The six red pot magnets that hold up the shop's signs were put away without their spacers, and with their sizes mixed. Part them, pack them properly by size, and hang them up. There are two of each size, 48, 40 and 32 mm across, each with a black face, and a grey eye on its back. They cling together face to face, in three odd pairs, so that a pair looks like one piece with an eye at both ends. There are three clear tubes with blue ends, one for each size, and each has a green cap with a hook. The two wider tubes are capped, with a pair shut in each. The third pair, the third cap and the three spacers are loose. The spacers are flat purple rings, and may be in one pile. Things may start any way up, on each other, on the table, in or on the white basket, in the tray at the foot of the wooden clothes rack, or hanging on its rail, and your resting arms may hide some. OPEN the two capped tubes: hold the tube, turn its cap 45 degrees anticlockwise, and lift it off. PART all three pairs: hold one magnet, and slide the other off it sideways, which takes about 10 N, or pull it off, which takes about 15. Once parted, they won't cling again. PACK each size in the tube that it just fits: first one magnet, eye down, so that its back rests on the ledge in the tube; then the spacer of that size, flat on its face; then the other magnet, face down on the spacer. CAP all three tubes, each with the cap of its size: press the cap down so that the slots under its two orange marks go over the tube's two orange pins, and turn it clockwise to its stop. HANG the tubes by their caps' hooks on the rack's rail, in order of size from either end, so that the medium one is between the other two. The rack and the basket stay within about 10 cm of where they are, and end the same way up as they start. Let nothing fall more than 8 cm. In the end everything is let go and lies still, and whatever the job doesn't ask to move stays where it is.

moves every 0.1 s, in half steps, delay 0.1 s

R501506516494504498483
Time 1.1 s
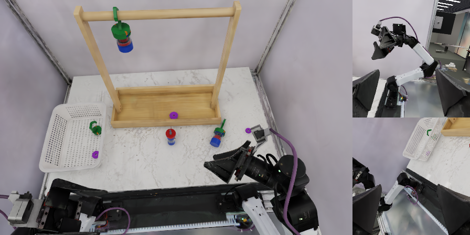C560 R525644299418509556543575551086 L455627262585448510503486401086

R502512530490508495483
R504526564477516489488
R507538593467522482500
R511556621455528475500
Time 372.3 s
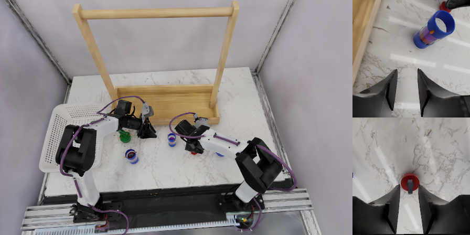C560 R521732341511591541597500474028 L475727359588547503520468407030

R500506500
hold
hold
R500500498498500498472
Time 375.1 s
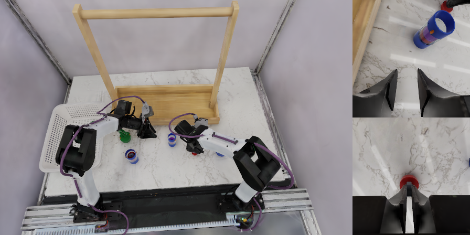C560 R522733340515591538596495474007 L475727359588547503520468407030

R472418506492494502494
R459404508488490503494
R445404511482486503494
R433410510476480505494
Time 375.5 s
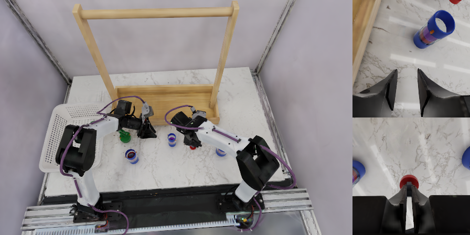C560 R517718346514592538597496475007 L475727359588547503520468407030

R423432512472476504494
R419448509470474506493
R421470507474476504494
R423484508478480507494
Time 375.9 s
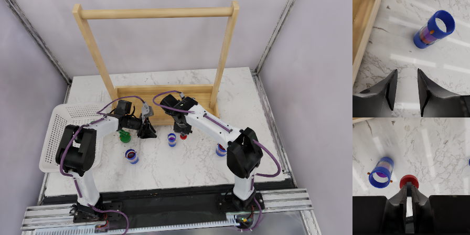C560 R505708353509595531598496482007 L475727359588547503520468407030

R434500502484484505494
R440510498490488507494
R452512493494490506494
R460510492496492508494
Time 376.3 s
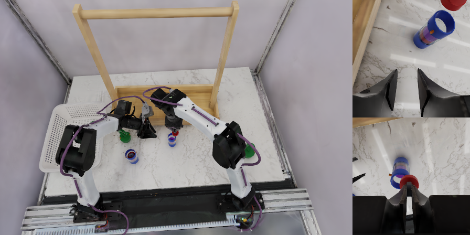C560 R497710356509596527599495486007 L475727359588547503520468407030

R468504492496494508494
R474500492497494510494
R476498493497494510494
R478496493497494510494
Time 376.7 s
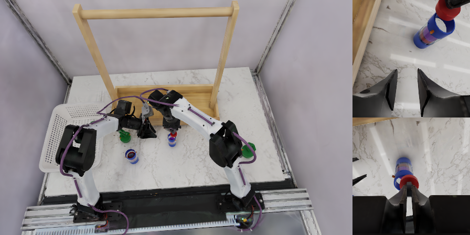C560 R496712356509596526599494487007 L475727359588547503520468407030

R478496493497494510494
R478496493497494510494
R478496493497494510494
R478496493497496510494
R478496495499496510494
R482494497500496508494
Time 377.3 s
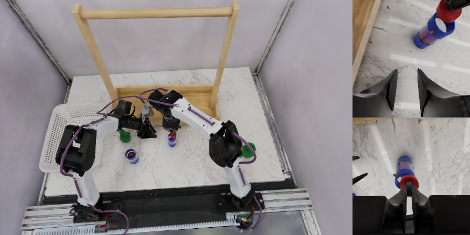C560 R495712355507597525599496487007 L475727359588547503520468407030

R488496499502496506494
R494494500
R498496502
R502496500
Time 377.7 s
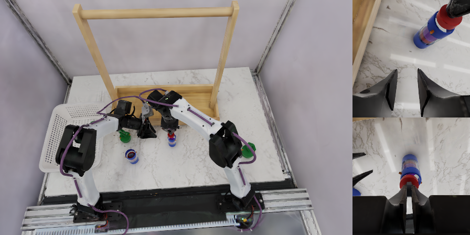C560 R493712355504597525599499489007 L475727359588547503520468407030

R504496498
R504496498
R504496498
R504496498
R504496498
R504496498
R504496498
R504498496
R504500492
R507500490
R505500490
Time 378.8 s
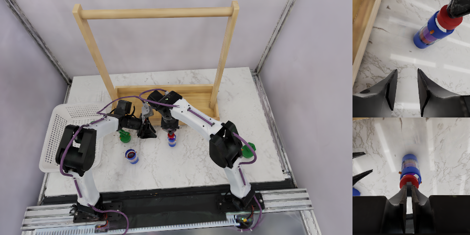C560 R493712354505597525599498489007 L475727359588547503520468407030

R502500496
hold
hold
R498502504
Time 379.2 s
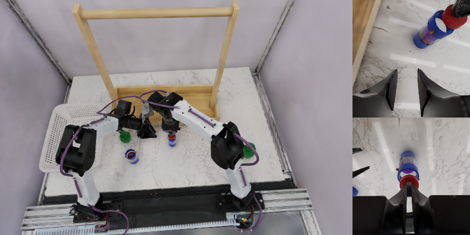C560 R494712353504597525599498490007 L475727359588547503520468407030

hold
R498504504
R498506504
R500510504
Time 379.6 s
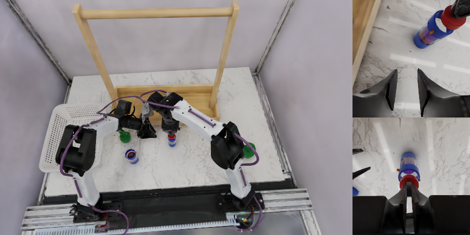C560 R494712354504597525599499490007 L475727359588547503520468407030

R502514506
R504514504500502498494
R504512504
R504508504
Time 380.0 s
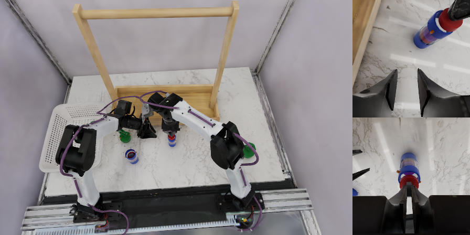C560 R494713353504597525599499490007 L475727359588547503520468407030

R504508506
R504506508
R503504510
R504506508504502498494
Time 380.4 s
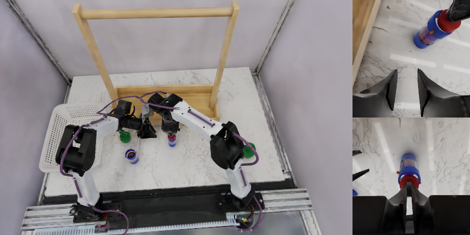C560 R493714354504597525599499490007 L475727359588547503520468407030

R502508508506502498494
R502510506510502497494
R502510504514502497494
R500506502514502497494
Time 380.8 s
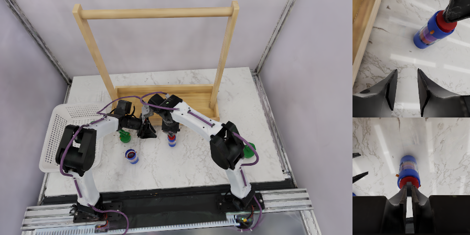C560 R494716354505596528599498490007 L475727359588547503520468407030

R500500504514502499494
R500496508510504501494
R502498508508504500494
R502500506504504500494
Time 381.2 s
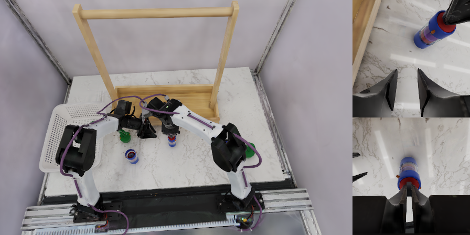C560 R494716353505595532600498491007 L475727359588547503520468407030

R502500504
R502500504
hold
hold
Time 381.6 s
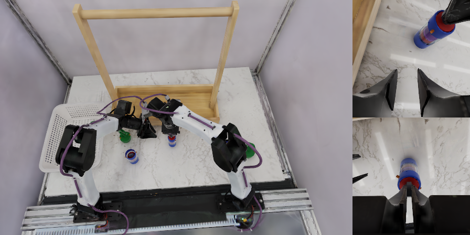C560 R494716354505594533599498489007 L475727359588547503520468407030

R500502500504500498494
R500504500506500498494
R500510498510500499494
R500512498514500499494
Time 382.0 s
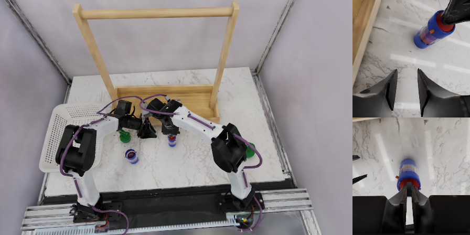C560 R494717353506594535599497489007 L475727359588547503520468407030

R500510500514500499494
R498508500512500499494
R498504504508500498494
R498504502
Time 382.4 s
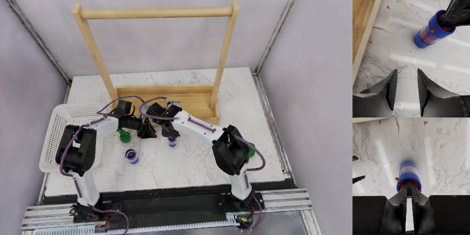C560 R494718353507591541599498489007 L475727359588547503520468407030

hold
hold
hold
R500506500
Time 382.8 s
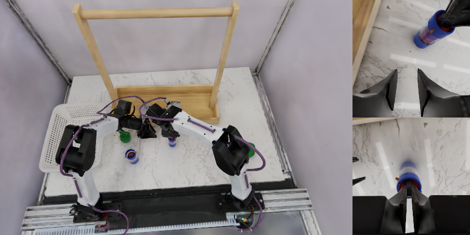C560 R494718353507591541599498489007 L475727359588547503520468407030

R500510500
R500512500
R500514500
R498512500
R498508500
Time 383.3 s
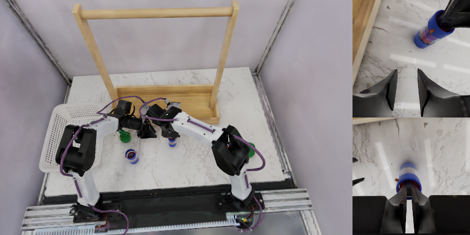C560 R494719353507591541599498489007 L475727359588547503520468407030

R498506500500500500514
R500506500500500500507
R500506500500500500506
R500506500
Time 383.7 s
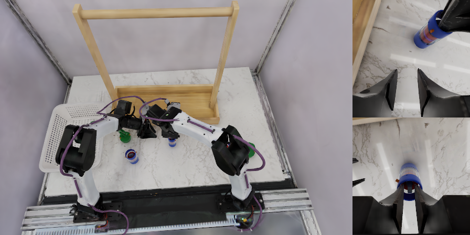C560 R494720353507591542599498489015 L475727359588547503520468407030

hold
hold
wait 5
R502494500 L496498500492492506509
R502486500 L492496500485484511509
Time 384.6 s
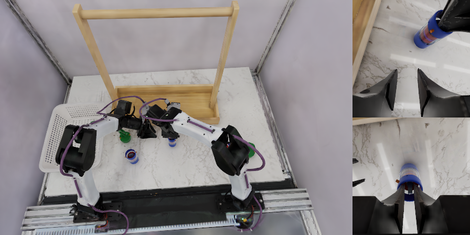C560 R494720353506591542599498489014 L475727359588547503520468407032

R500470500 L482484501473468520507
R500454500 L472472504464452530500
R500438500 L459450508460436534500
R498430504 L453434511458422538500
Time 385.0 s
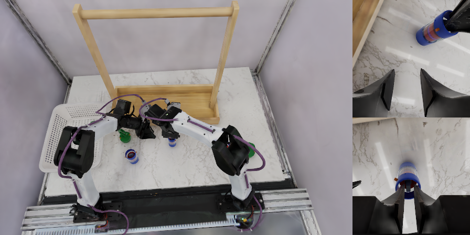C560 R494717353507591541599497489014 L472726359582556509538458418039

R498446500506498502540 L451426511460414536500
R498460498512496505540 L449422511460408534500
R501474484522494505540 L448424507464404528500
R506482472530490508517 L444424503467402524500
